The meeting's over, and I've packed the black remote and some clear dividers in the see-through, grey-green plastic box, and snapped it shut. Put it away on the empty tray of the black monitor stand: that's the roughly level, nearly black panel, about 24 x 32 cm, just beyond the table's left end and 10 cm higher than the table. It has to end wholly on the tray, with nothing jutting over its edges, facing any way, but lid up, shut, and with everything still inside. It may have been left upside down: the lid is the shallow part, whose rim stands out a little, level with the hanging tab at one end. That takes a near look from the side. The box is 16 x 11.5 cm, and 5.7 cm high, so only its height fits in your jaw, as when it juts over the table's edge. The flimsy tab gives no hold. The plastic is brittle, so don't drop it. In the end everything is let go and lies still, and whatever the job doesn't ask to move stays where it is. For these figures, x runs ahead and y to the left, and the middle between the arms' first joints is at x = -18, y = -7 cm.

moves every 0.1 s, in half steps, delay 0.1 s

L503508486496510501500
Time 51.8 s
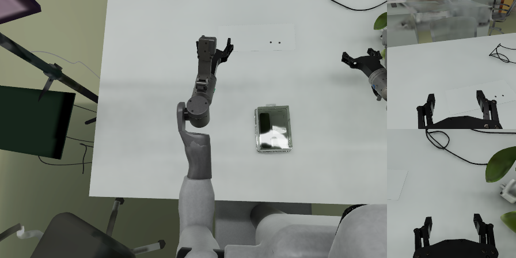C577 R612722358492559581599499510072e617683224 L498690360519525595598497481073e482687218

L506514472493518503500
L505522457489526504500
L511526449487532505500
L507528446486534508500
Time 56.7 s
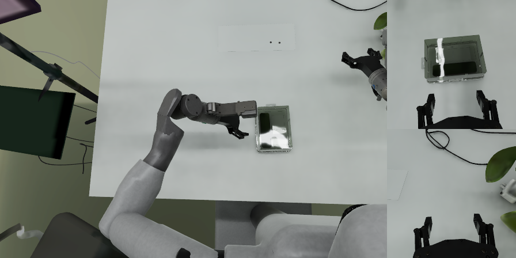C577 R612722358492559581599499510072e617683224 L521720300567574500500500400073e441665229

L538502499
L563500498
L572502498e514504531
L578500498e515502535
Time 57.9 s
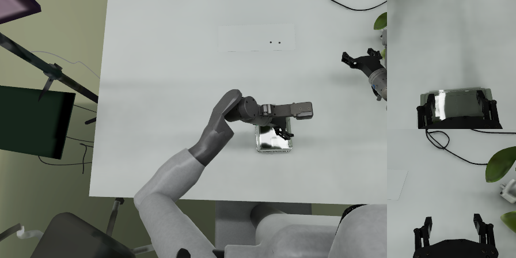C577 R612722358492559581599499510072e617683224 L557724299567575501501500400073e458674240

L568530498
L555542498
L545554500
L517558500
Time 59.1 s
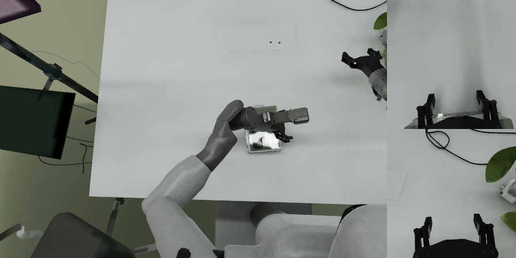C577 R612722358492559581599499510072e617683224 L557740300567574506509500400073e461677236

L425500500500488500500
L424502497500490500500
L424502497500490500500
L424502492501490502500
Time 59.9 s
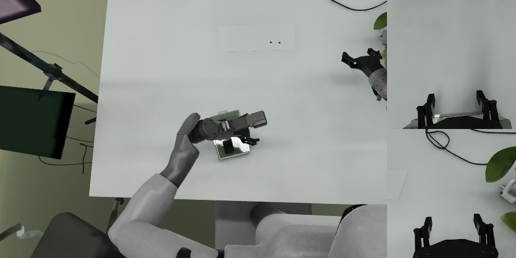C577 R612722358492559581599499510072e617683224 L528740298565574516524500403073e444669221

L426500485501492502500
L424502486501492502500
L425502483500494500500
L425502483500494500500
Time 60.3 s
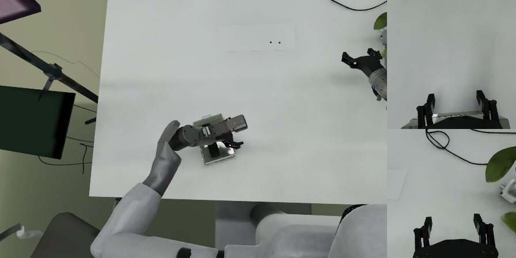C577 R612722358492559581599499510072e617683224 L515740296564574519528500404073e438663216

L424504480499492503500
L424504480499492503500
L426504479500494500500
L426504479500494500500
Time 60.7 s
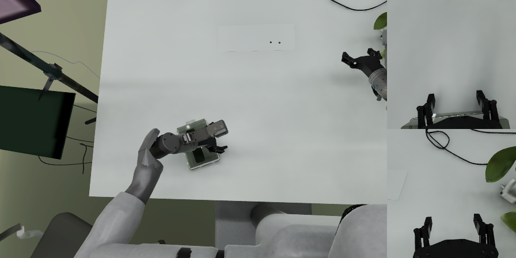C577 R612722358492559581599499510072e617683224 L499739292564574522533500405073e431654210

L422506476499492503500
L424504475499492503500
L426504474499494503500
L426504473499494503500
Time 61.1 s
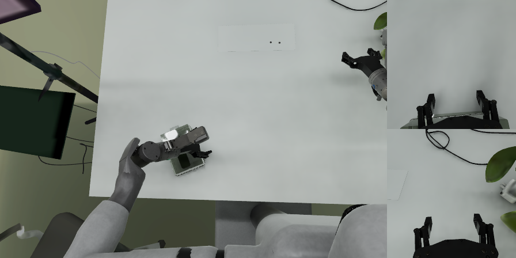C577 R612722358492559581599499510072e617683224 L485739288563574525537500407073e427645206

L426504474498492501500
L426504473498492501500
L425504471499494503500
L427504470499494503500
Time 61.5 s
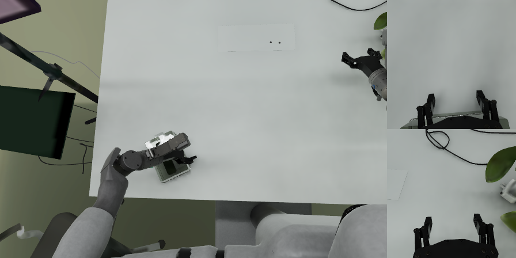C577 R612722358492559581599499510072e617683224 L471739283562574528541500409073e424637204

L427504470498492501500e497478482
L427504470498492501500e500484478
L429504469500492500500
L430502469501492502500
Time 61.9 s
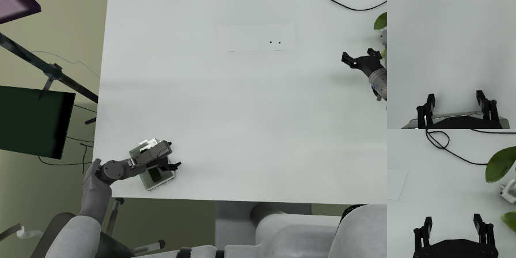C577 R612722358492559581599499510072e617683224 L457740277560574531545500411073e423632201

L430502467498492501500
L432502466498492501500
L430504467500492500500
L431502464500492500500
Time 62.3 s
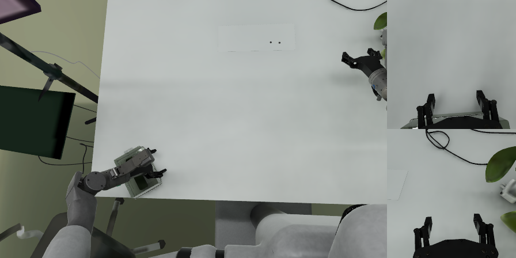C577 R612722358492559581599499510072e617683224 L444740271558574533549500413073e423631198

L430502467499492503500
L437502468498492501500
L442502471500492500500
L452502475500494500500
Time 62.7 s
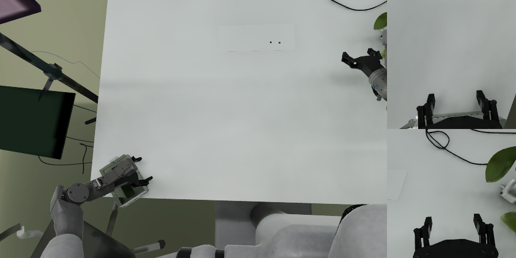C577 R612722358492559581599499510072e617683224 L431740264557574536553500415073e424631195

L461500481500494500500
L479478491505492509500e506482466
L492458495511492517500e517466432
L503438490517490521500
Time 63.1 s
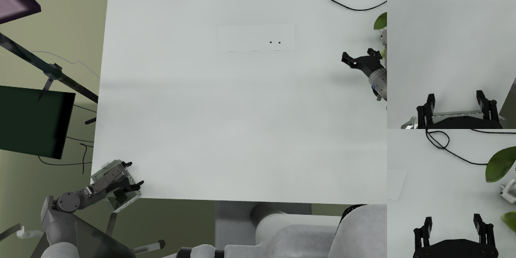C577 R612722358492559581599499510072e617683224 L424738261551576540557504418073e426629190

L503432486521486526500
L508436476521486528500e581490375
L510442470521488528500e598508380
L510452470523486528500
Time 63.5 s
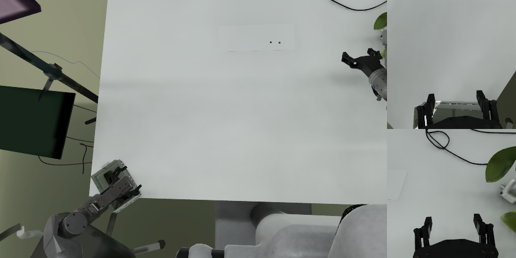C577 R612722358492559581599499510072e617683224 L425728258535578551560523424073e435624171

L511458466523486528500
L509474452519486527500e626522420
L508482448519486527500e643540431
L503490452524484525500
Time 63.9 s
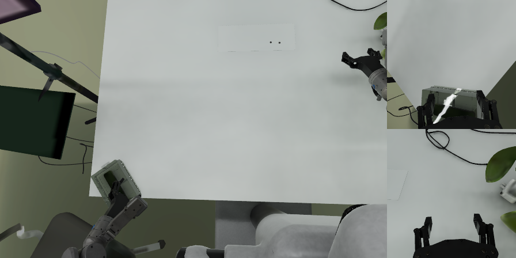C577 R612722358492559581599499510072e617683224 L426720247510575566558549435073e460626151

L498498449524484525500
L493516443521486526500e617546486
L487526443521486526500e604552499
L482530451523482526500
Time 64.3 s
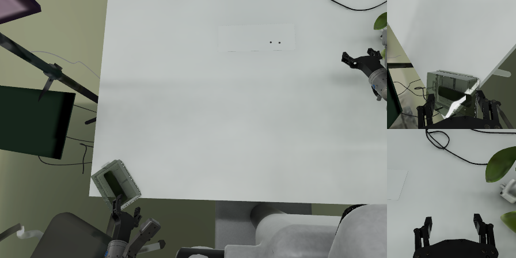C577 R612722358492559581599499510072e617683224 L424721236490564576551569449073e483633145

L482536453523484526500
L484540463523486526500e527540515
L484542468521484526500e506536515
L490542474518486525500
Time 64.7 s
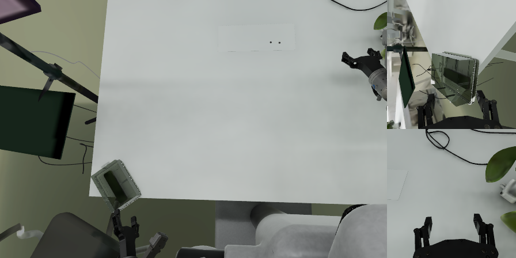C577 R612722358492559581599499510072e617683224 L419727227469547583539586466073e495643148

L493542481520486525500
L493538488523486526500e484550525
L496536491521486526500e469548527
L504528499509494514500
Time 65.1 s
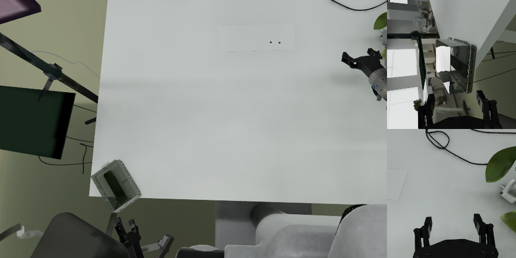C577 R612722358492559581599499510072e617683224 L416733222453526584522596483073e494652152

L503524503511494511500
L497516503516492520500
L500524504513492517500e471538530
L497518510509494512500e465526522
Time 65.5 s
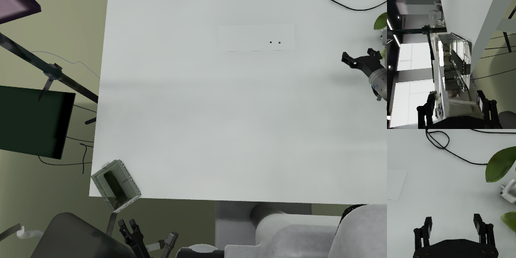C577 R612722358492559581599499510072e617683224 L416737221447514583512599491073e492659157

L501514515507498508500
L499514515507496508500
L496512517508496510500
L496510517508496510500
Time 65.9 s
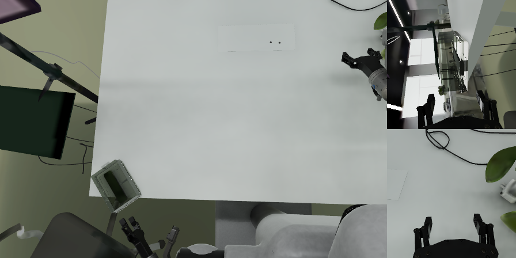C577 R612722358492559581599499510072e617683224 L415740222442505582505600496073e488664161

L498508511505498507500
L500504506
L501500504
L502498506
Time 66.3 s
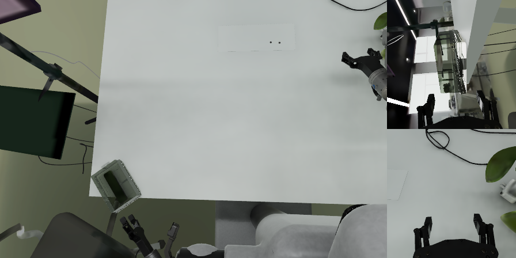C577 R612722358492559581599499510072e617683224 L415741224441500580500600499073e486668165

L502500506
L501500504
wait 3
L490498512
L481496522
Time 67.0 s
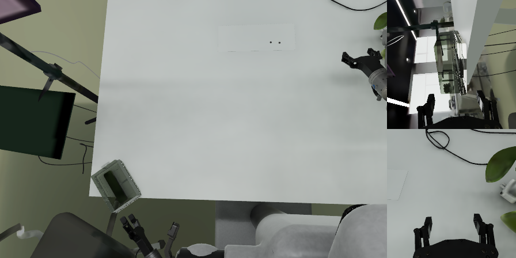C577 R612722358492559581599499510072e617683224 L415741224441500581500600500073e486668166

L473496530
L472496528
L475496524
L483498513
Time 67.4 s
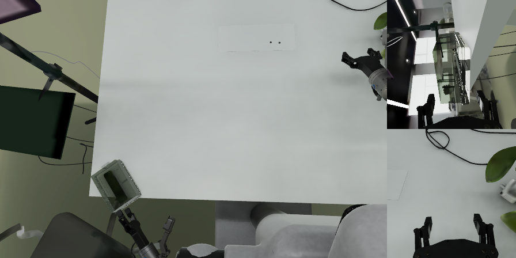C577 R612722358492559581599499510072e617683224 L410741230441500581500600500073e484669167

L487498511
L487500511
L485498512
L486498509
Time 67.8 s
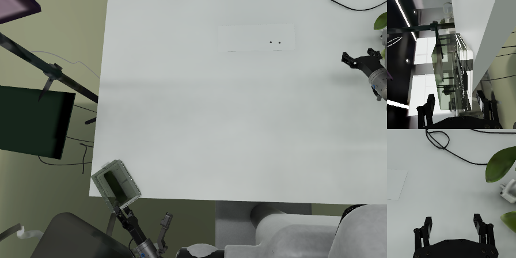C577 R612722358492559581599499510072e617683224 L408741233441500581500600500073e483670168

L486500509
L486500509e485498501
L488500509e485498501
L498502505499500498460
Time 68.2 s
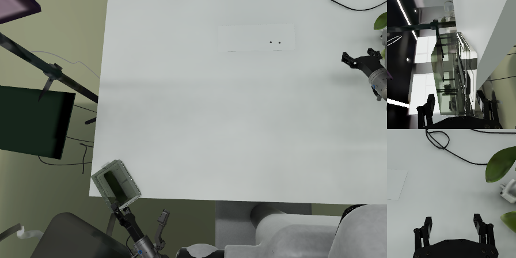C577 R612722358492559581599499510072e617683224 L406740235441499580499600501073e482671169

L499502498499498498460
L499500496500498500460
L498502494500500500460
L498502494500500500460
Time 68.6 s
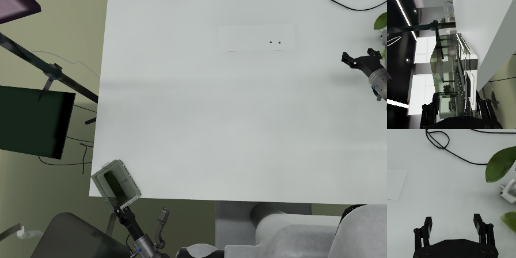C577 R612722358492559581599499510072e617683224 L406740236441500581500600500057e481670169

L499500496500500500460
hold
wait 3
L500484500
L500468500
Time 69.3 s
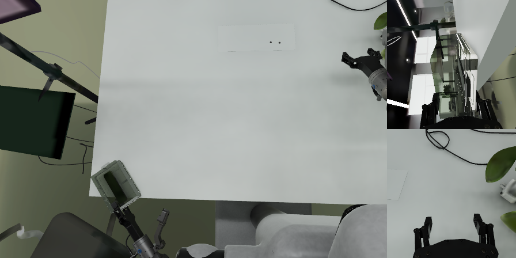C577 R612722358492559581599499510072e617683224 L406740236441500581500600500057e481670168

L498438505506496493490
L495418510513494484490
L499420515521494477490e508450452
L497434516524494474490e497456465
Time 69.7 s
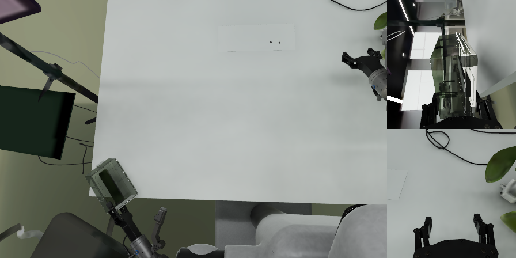C577 R612722358492559581599499510072e617683224 L406731237439501579507600504057e485664162

L505452524524496472490
L504454526526494473490
L499456526526492473490e492478484
L497456527526492473490e480476486
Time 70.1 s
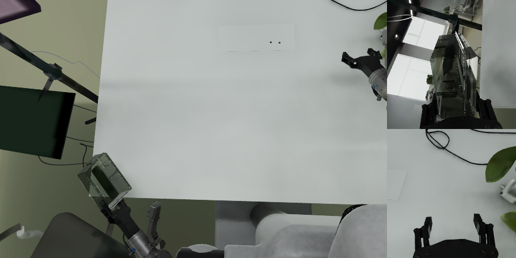C577 R612722358492559581599499510072e617683224 L405720240433500574528593525057e486658156

L503464535526496473490
L503466535527496475490
L499466537529494476490
L494466536529492476490e475494501
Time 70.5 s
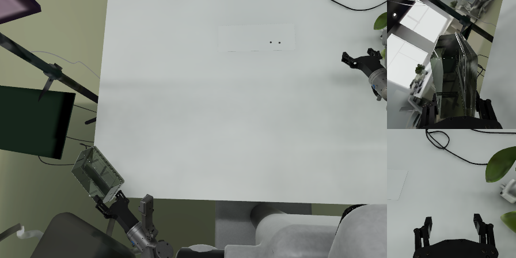C577 R612722358492559581599499510072e617683224 L405714245430501571542581540057e485655154

L494468541531492475490e467496502
L500472545529496476490
L499476548529496476490
L495474549531494475490
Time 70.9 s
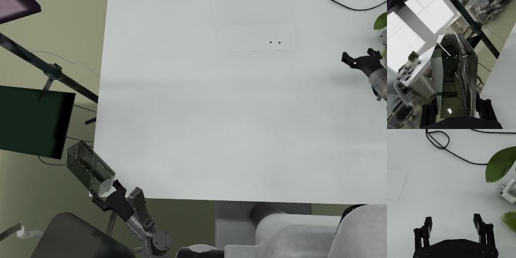C577 R612722358492559581599499510072e617683224 L403709252425500566553560560057e481656155

L491474550532494477490e479520519
L489474551533494479490e476522522
L493478554533494479490
L493480554533494479490
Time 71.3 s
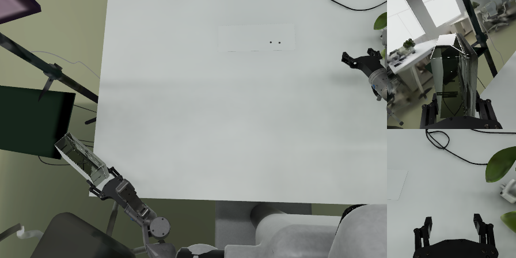C577 R612722358492559581599499510072e617683224 L401706260421500561557535574057e479660159

L491480555535494478490
L488482554535494478490
L484480555533492481490e485534540
L482482554534492483490e484534542
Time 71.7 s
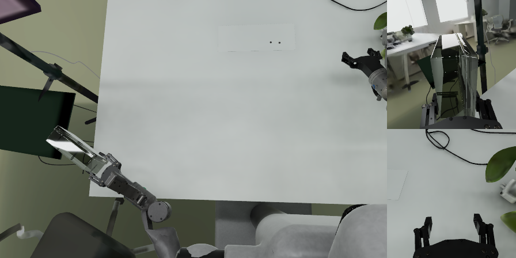C577 R612722358492559581599499510072e617683224 L399704270417500556556508582057e478667166

L484484555536494482490
L486488552535494480490
L481488552534494483490
L479486551535492485490
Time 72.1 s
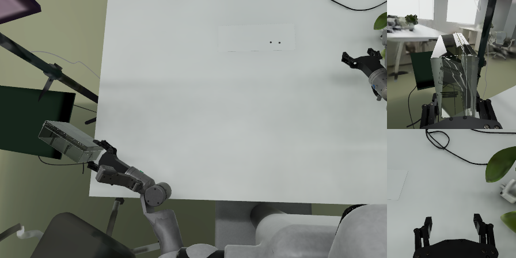C577 R612722358492559581599499510072e617683224 L395703279414500552551480584057e477674174

L476488550537492484490
L478488549537492484490
L474490544537492484490
L474490544537492484490
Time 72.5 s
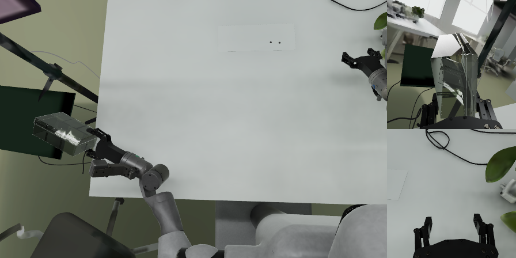C577 R612722358492559581599499510072e617683224 L391703288411499546541454578057e477680185

L472492540536492487490
L472492540537492486490
L472494538537492486490
L473494536536492488490
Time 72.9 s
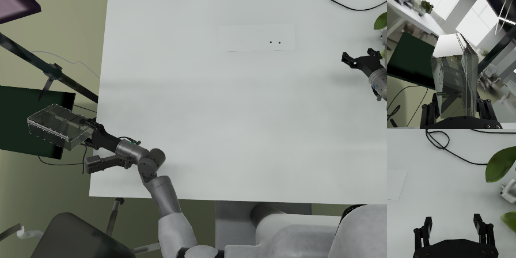C577 R612722358492559581599499510072e617683224 L386704296409499541530431565057e478684197

L472496534536490488490
L472498532538490488490
L473496530538492488490
L471496526536492488490e500502556
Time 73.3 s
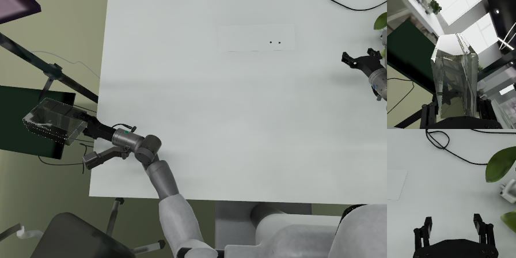C577 R612722358492559581599499510072e617683224 L381705302407499536519413546057e479686209

L472498521537490490490
L474496521535492491490
L483496513522494496490
L486498508520494497490
